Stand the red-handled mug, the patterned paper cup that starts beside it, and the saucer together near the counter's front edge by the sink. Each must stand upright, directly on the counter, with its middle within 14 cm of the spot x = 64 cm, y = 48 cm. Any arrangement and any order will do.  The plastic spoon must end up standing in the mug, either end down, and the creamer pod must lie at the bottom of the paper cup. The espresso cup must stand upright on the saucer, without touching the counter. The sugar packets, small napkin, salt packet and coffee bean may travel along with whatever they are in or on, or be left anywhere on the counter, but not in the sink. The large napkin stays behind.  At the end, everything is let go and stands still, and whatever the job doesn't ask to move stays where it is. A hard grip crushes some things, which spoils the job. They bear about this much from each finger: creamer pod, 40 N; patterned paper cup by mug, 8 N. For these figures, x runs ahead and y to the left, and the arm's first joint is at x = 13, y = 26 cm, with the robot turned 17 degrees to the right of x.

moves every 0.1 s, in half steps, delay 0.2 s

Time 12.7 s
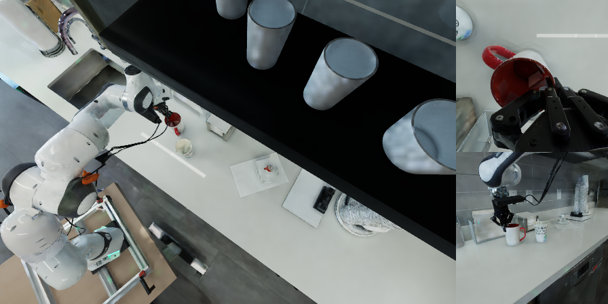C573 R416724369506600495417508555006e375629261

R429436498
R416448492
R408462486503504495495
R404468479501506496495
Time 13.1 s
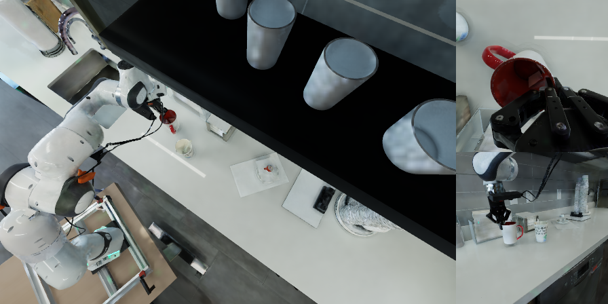C573 R409719371504600495415506553006e373628261

R403472477503508495495
R434472476503508495495
R435472478505508494495
R434472480507508494495
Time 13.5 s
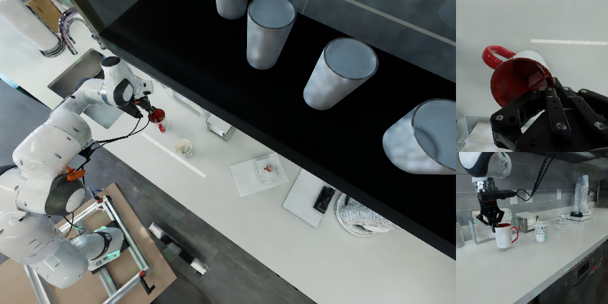C573 R394718371504600493415507552006e368625260

R420474482507506494495
R439474483507506494495
R433474485507506494495
R431474485508508493495
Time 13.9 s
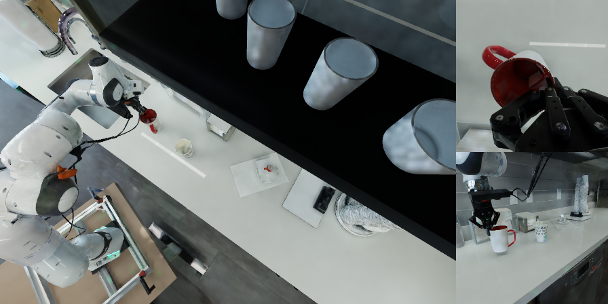C573 R383718370504600492415507552006e365622259

R421474486508508493495
R439474485508508493495
R435474484507506494495
R433474485507506496495
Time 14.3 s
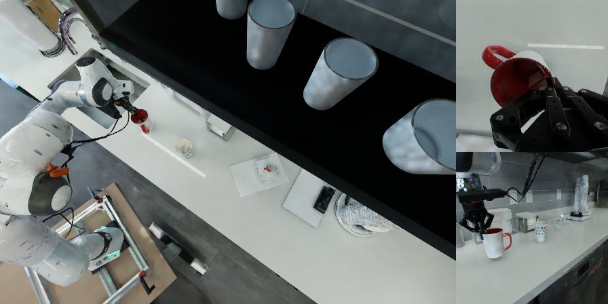C573 R372718370504600492415508552006e361621259

R421474486507506496495
R440474487509508495495
R436474488509508495495
R433476487509508495495
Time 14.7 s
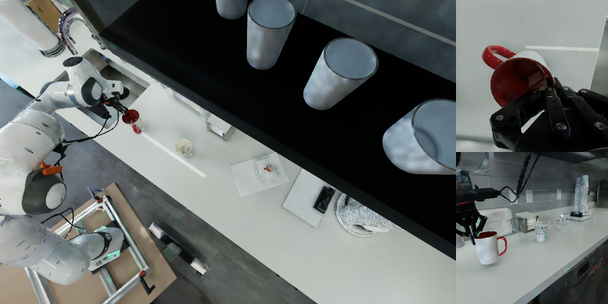C573 R360717369504600492415508552006e358619259

R427476486509508495495
R425486487507506496495
R436492488507506494495
R451496490508506493495
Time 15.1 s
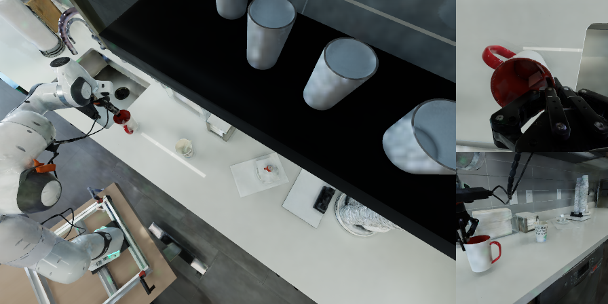C573 R349718369504600492415508552006e355619258

R475504493509508495495
R493510496509506495495
R505512496508506493495
R510508499508506493495
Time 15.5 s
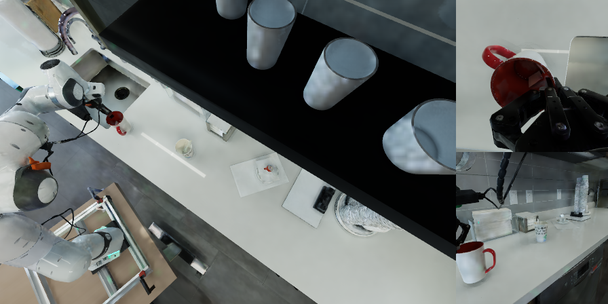C573 R340720368504600492415508552006e352619259

R511506501508506493495
R513504502508506493495
R513504502508506493495
R515506502508506493495
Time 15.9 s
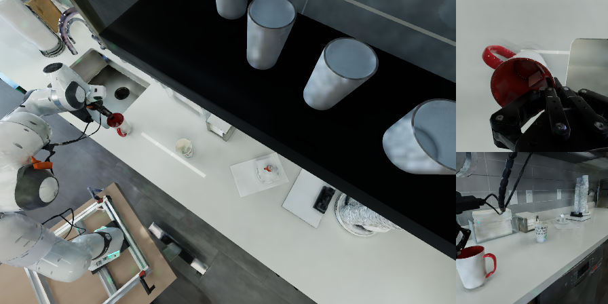C573 R339723367503600492415507553006e352619259

R515508502508506493495
R515508502508504493495
R515508502508504493495
R515506500508504493495
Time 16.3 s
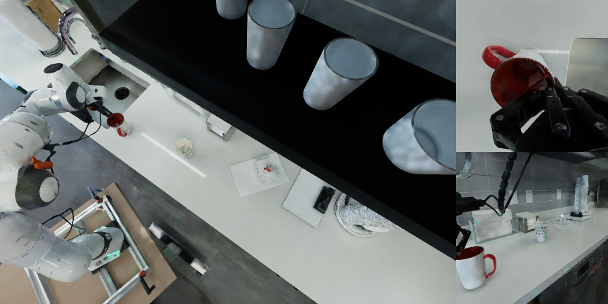C573 R339723367504600492416507553006e352619260

R515506500507504494495
R514506498507504494495
R513506496507504494495
R510506493505504494495
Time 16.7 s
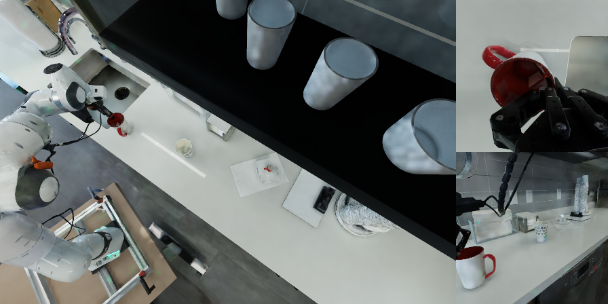C573 R339724368504600493416507554006e352619259

R508504491
R504504493
R504504493
R502504493
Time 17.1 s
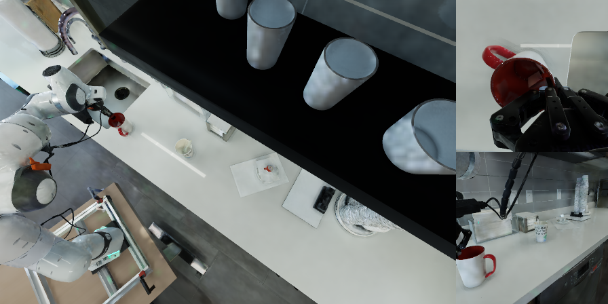C573 R340724368506600496417507555006e352618258

R502504493
R502504493498500499525
R502504493498500499525
R503504495498500499523
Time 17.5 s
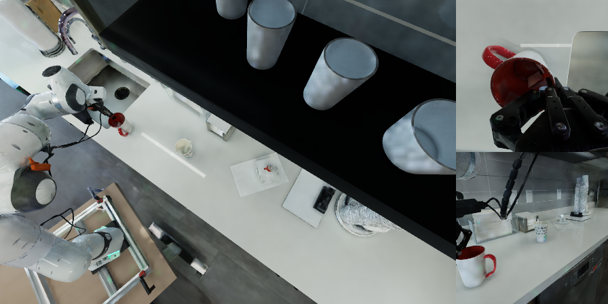C573 R340724368506600497417507555006e352618258

R498496501500500500514
R496490507501498502505
R494488508
R496490507
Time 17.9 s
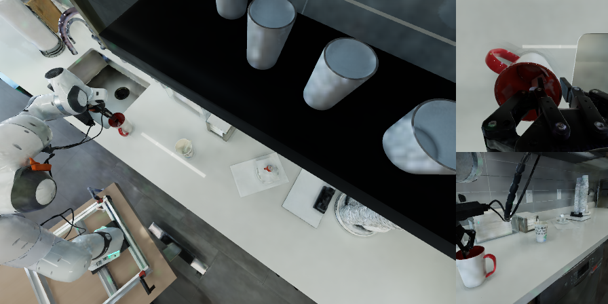C573 R341726367507600495417508555030e352618258

R497490505
R499492502
R498496501
hold
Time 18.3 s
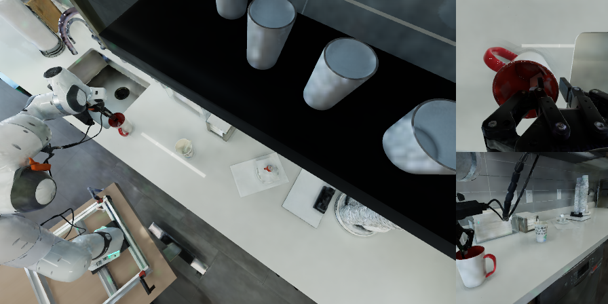C573 R341725368507600496417508555030e352618258

hold
R499480496
R499462496
R499430496498500501494
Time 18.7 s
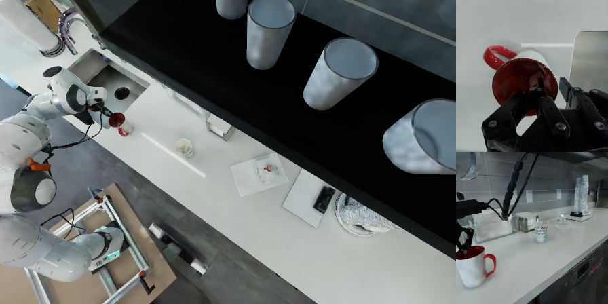C573 R341724368507600496417508555030e352618258

R496404495498500501494
R519396486499490502495
R541398477500480506500
R569432467500470508500
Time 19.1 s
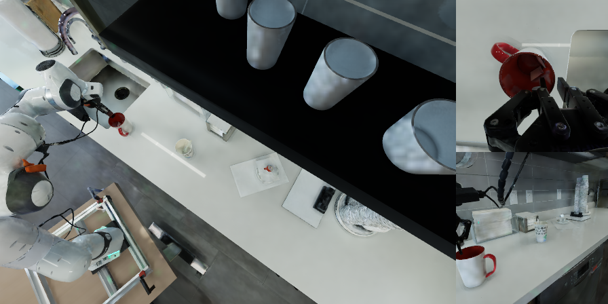C573 R341715368507600496417508555024e352616256

R589464461499466511500
R584492460498468509500
R582508454498466509500
R579510456499464511500
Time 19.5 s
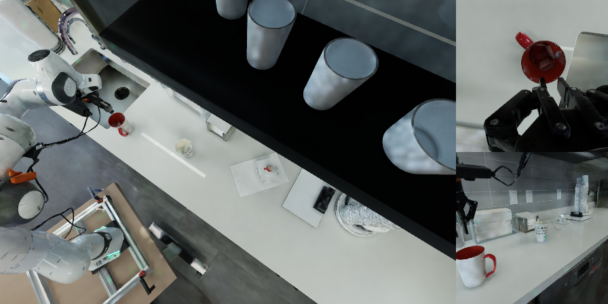C573 R350703366504600498410505542024e352612250

R568508461503468510500
R575506463505466509500
R578506462505464509500
R573506466504468507500
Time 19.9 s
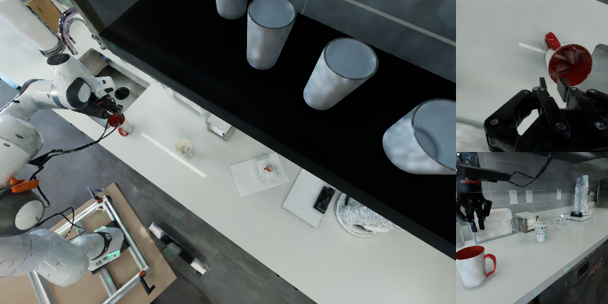C573 R363704361500600496403501526024e355611247

R578506466504468507500
R581506465507466508500
R574504468507468508500
R580504466507468508500
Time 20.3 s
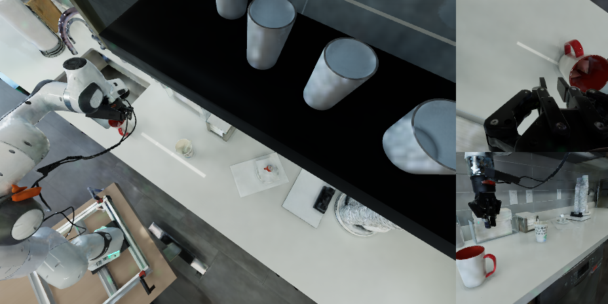C573 R374704357496600496400496508024e358610244

R583504465505466509500
R574504468504468507500
R577504464502466508500
R578504462503464510500
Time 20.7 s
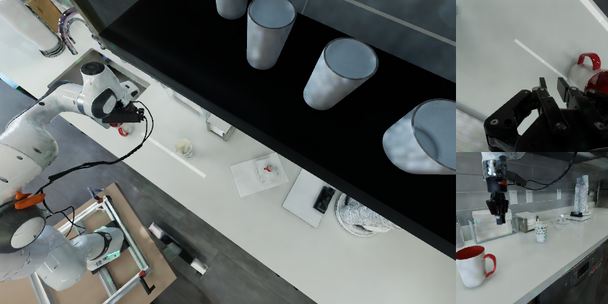C573 R386704353492600497401492491024e361609242

R571504466503468510500
R576502469501468510500
R581502470501466510500
R573502478501468510500
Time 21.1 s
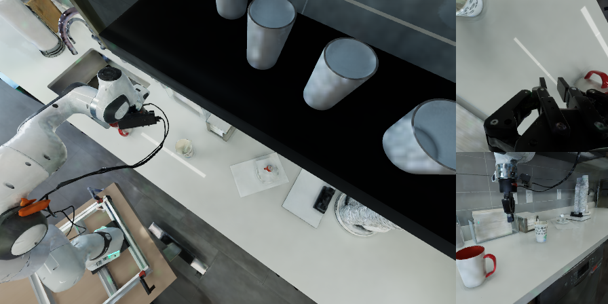C573 R398704348490599497404489474024e363610241

R580504480502466512500
R584506481502464512500
R579508485502468512500
R585508483502468512500
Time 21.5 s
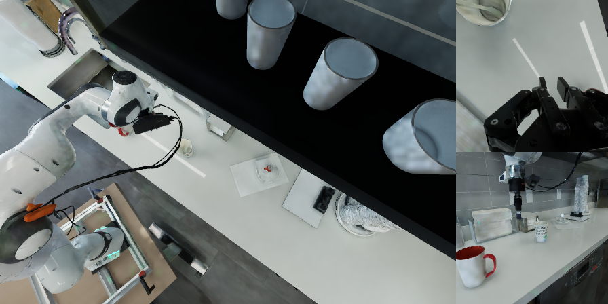C573 R409704343487599495411486457024e367611240

R589508482502466512500
R581508484502468512500
R587508482502466512500
R592508481501464510500
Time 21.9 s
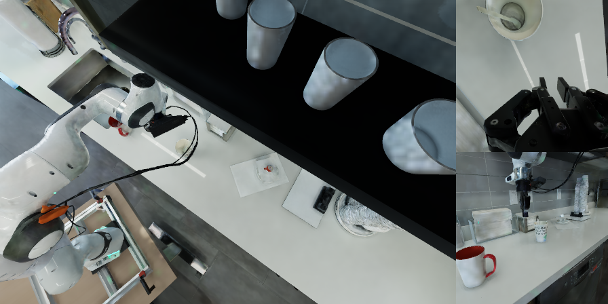C573 R420704339483598493420482442024e372613242

R587508484502468508500
R593510483502468508500
R589510482500468508500
R585510483500470506500
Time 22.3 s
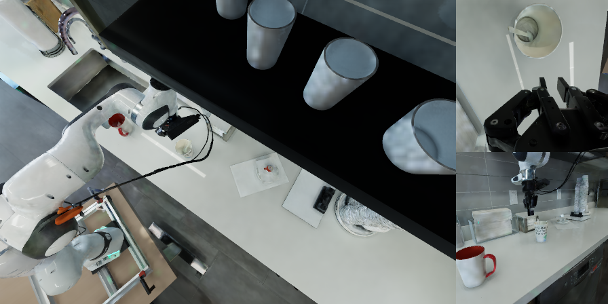C573 R431703335480597491432479429024e378617243

R572510489499476504500
R562510492499480504500
R555510494499484504500
R550508493501486502500
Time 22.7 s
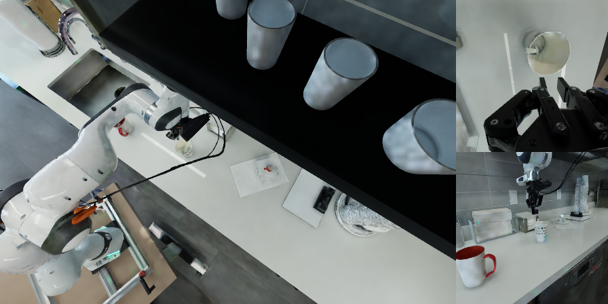C573 R440703332478597488444477420024e384622245

R546508494501488502500
R542508494501490502500
R539508492498492501500
R538510493498492501500
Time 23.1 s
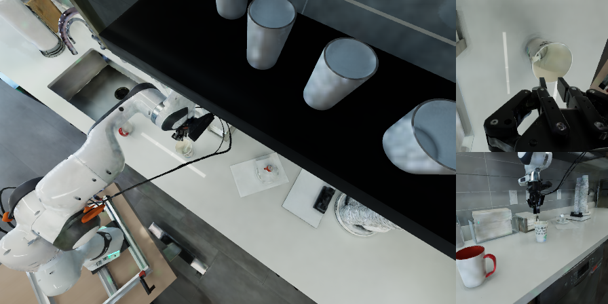C573 R445703331477596487450477416024e387625246

R538510493498492501500
R534510494500494500500
R530510495
R524510495
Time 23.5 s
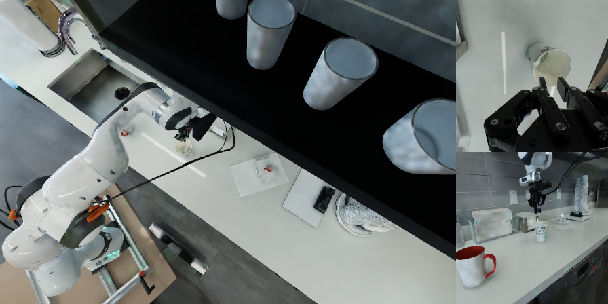C573 R448703330476596486454476414024e389627247

R522510496
R520510496
R518510497
R516508497
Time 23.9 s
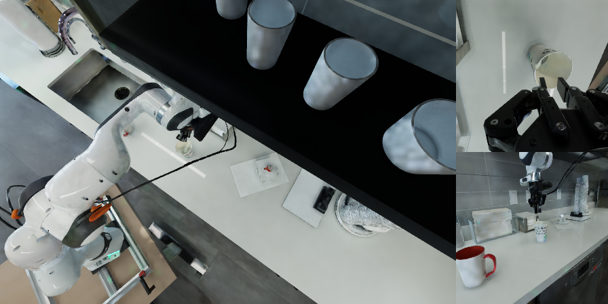C573 R449703330477596486455477414024e390628247

R510506499
R504502501
hold
hold
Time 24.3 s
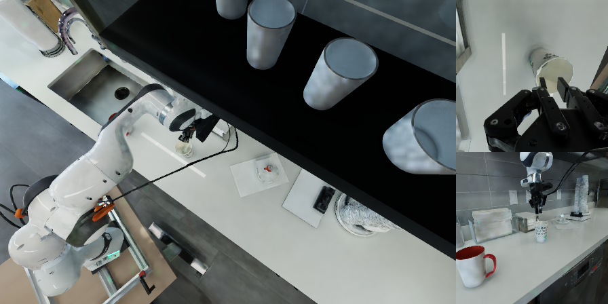C573 R451705329477596486455476414024e391629248

R496498501
hold
hold
hold
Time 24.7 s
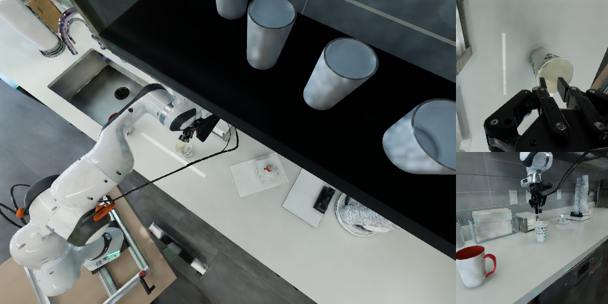C573 R451705330477596486455477414024e391629248

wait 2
R502514499
R502530501
R502540501
R502546501
R503544503
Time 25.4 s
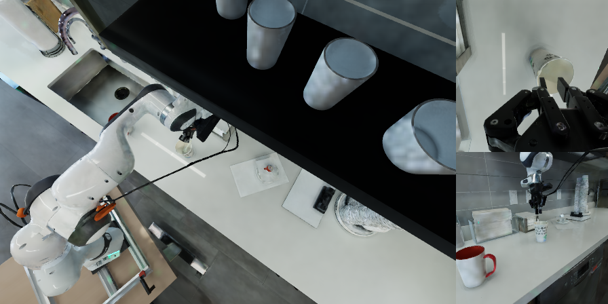C573 R451706329476596485455476414024e391630248

R504538505
R504528505
R503524503
R501524502
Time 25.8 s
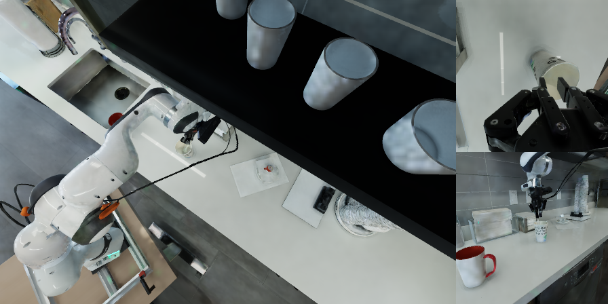C573 R451711329475596484456475414024e392631249

R500526500
R500524500
R500518500
R501510502
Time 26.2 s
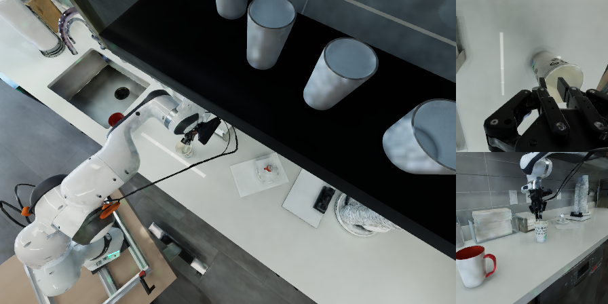C573 R451714329475596485456475414024e392631249

R502506501
R502504501
R502504501
hold
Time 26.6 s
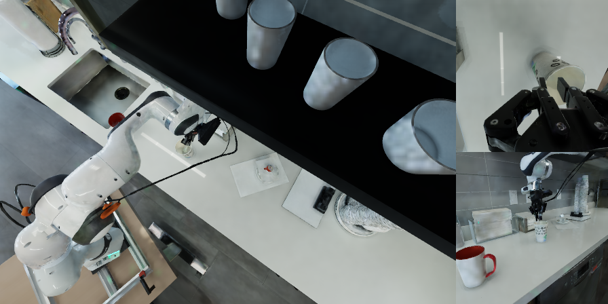C573 R451715329475596485456475414024e392631248

hold
R499498496
R499496496
R499496496
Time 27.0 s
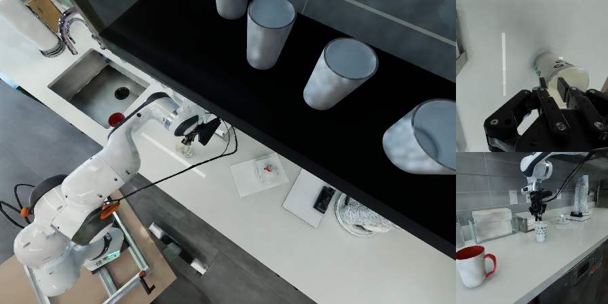C573 R451716330477596486455476414024e392631248

hold
hold
hold
hold
